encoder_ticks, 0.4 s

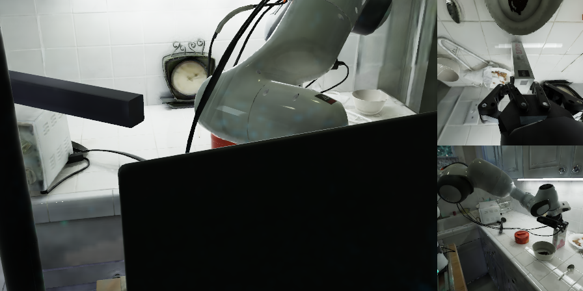R joints -48 49 31 -84 -18 153 -17, 766 -306 144, 47 1 -88, -1 100 0, 37. Camera -701 209 648, 89 -17 -43, -19 -98 0
1497,2601,2402,1091,1844,3788,1849,37

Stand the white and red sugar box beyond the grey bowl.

1497,2593,2400,1083,1840,3790,1853,75
